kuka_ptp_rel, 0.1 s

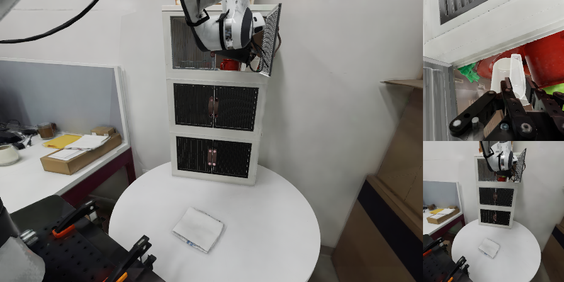R joints 142 -46 -134 -79 -40 165 22, 894 -33 618, 80 12 -59, 1 98 21, 24. Camera 22 -378 624, 80 46 -40, 51 -86 3

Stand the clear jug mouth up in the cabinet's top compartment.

GRIP(0.0)
